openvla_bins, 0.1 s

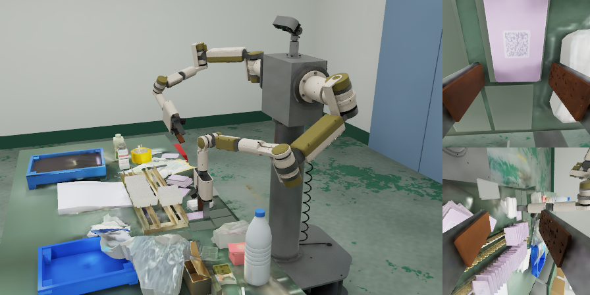R -184 -51 2031, 46 76 -46, 12 -57 -81, 55. L -73 262 1793, 0 94 34, -30 -33 90, 72. Camera 880, 0 -94 -34

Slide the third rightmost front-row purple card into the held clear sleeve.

126 121 132 128 128 127 213 129 125 126 128 128 128 234
